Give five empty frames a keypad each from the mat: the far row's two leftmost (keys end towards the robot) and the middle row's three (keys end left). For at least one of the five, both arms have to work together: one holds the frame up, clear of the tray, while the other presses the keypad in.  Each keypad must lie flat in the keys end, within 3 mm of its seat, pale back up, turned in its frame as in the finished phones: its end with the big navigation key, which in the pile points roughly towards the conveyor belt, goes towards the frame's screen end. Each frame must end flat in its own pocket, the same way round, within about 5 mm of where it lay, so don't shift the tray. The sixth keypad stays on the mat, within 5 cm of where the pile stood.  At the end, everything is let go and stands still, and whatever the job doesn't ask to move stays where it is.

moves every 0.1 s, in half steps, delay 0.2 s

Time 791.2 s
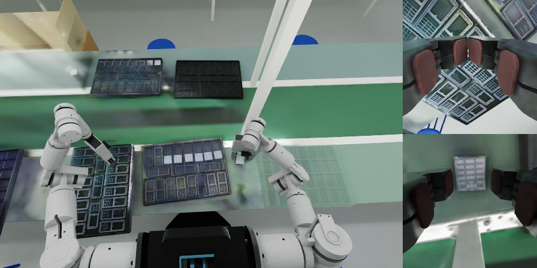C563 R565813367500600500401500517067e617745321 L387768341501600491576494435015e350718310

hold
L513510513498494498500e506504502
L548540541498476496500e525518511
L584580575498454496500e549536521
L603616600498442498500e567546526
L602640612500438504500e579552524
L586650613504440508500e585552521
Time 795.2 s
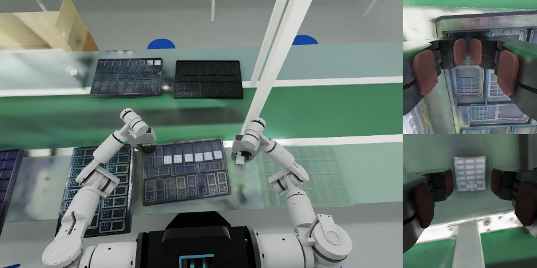C563 R565813367500600500401500517067e617745321 L419820382501600501600499505022e376736316

hold
L500502500
L500500500
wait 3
R500510496500498500500e502506496
R501526490500496500500e509516488
R503530488e509518486
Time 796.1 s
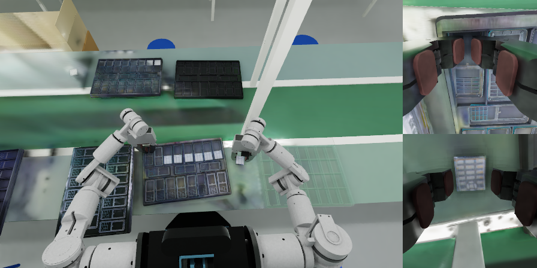C563 R565814367500600500401499517067e618746321 L419820382501600501600499505024e376736316

R502516492e504510492
hold
hold
hold
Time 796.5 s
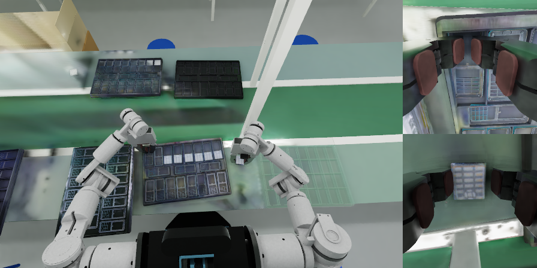C563 R564818365499600500401499515067e618748319 L419820382501600501600499505024e376736316

hold
R500500502
R502502502
R504504500
R502504500
R502504502e484516493
R504504502e482518491
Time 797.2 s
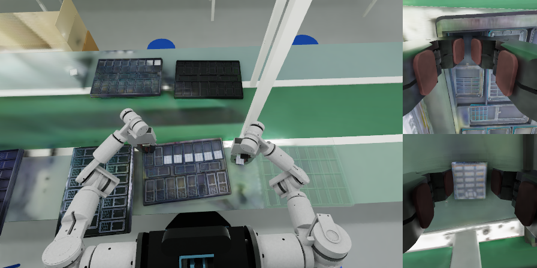C563 R564818365499600500401499515067e618749319 L419820382501600501600499505024e376736316

R500506498
R502504500
hold
R500502500
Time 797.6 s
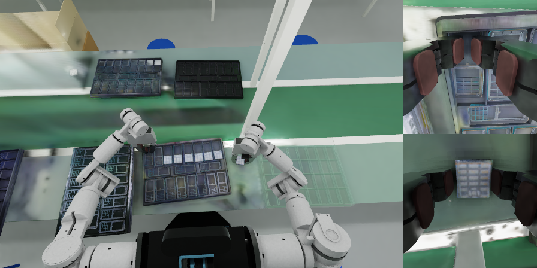C563 R566819366500600501401500515067e617751318 L419820382501600501600499505024e376736316

Re488510495
R500502500e484512495
R496504498
hold
hold
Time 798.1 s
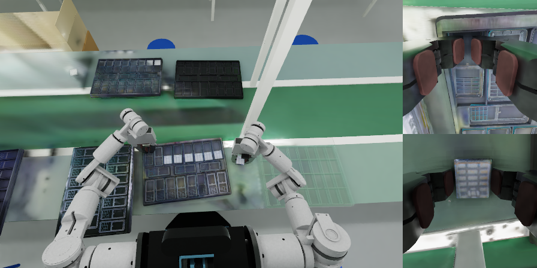C563 R566820366500600501401499515067e616752317 L419820382501600501600499505024e376736316

hold
R502504500
Re486512493
R500500500
R500500500
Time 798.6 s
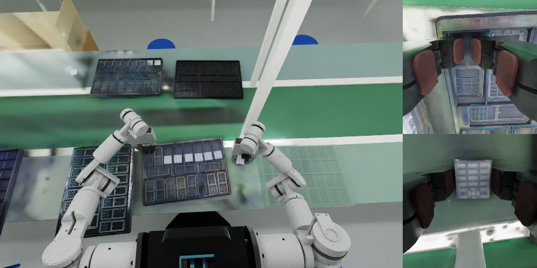C563 R566820367500600501401500515067e615752317 L419820382501600501600499505024e376736316

hold
hold
R500502500500500500495
R500502500500500500495
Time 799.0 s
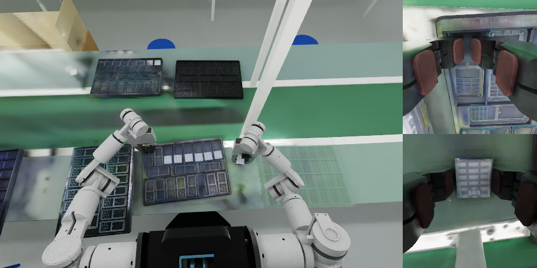C563 R566820367500600501401500515067e614753316 L419820382501600501600499505024e376736316

hold
hold
hold
hold
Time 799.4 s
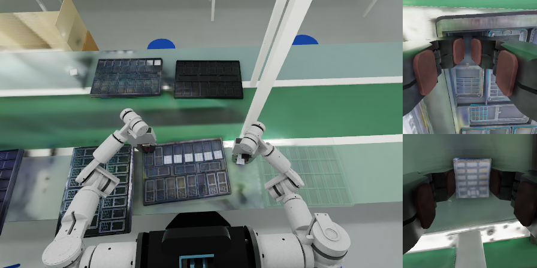C563 R567820366500600501401500515061e614753317 L419820382501600501600499505024e376736316

hold
hold
R500496500
R500488500
R500492500
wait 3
R500498498
R502498498
R502498498
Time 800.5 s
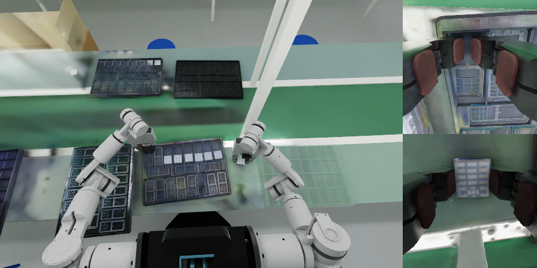C563 R567819366500600500401500515061e614753317 L419820382501600501600499505024e376736316

hold
hold
hold
hold
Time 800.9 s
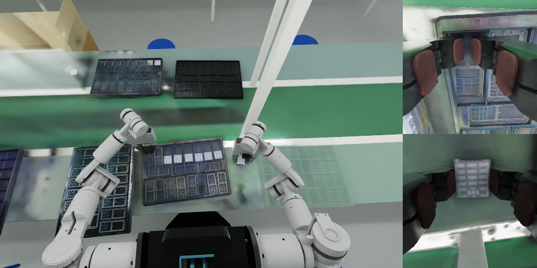C563 R567819366500600500401500515061e614753317 L419820382501600501600499505024e376736316

L500500500500500500509
L500498500500500500509
L500498500500500500514
L500498502500500500512
L500498500500500500522
Re486508495 L500498500500500500521
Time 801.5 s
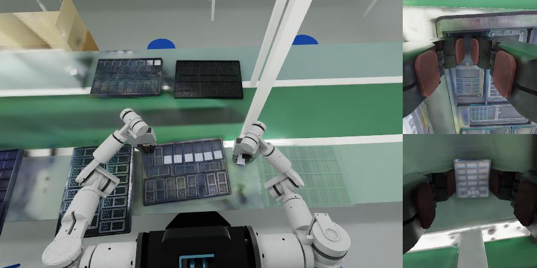C563 R567819366500600500401500515061e614753317 L419821382501600501600499505030e376736316

R500500500500500500492e488508495 L502500500500500500527
R496502498500500500492 L500500500500500500527
L500498500500500500525
L500498500500500500525
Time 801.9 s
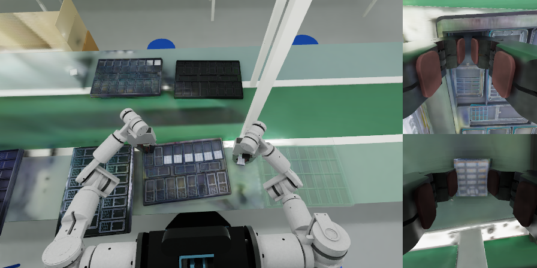C563 R567818366500600501401500515052e613754316 L419821382501600501600499505031e376736316

L502500500500500500525
L500500500500500500525
L500500500500500500525
L500500500500500500525
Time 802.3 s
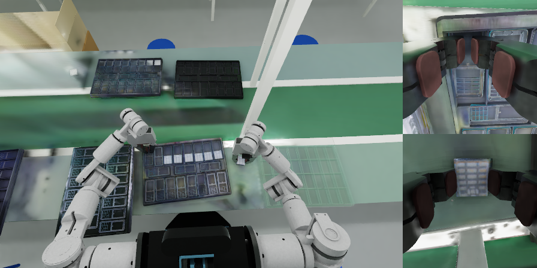C563 R567819366500600501401500515053e613754316 L419821382501600501600499505031e376736316

L500500500500500500525
L500500500500500500525
L500500500500500500525
L500500500500500500525
R500496500 L500498502500500500525
R500494500 L500496502500500500525
R500484500 L500492500500500500525
R500474500 L502490500500500500525
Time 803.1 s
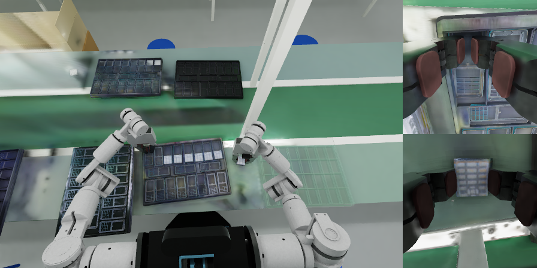C563 R567819366500600501401500515053e612754317 L419821382501600501600499505031e376736316

R498482502 L502492502500500500525
R498450502 L500470502500500500525
R500410500e466464528 L500446500500500500525
R496440504e469480516 L502458502502500500525
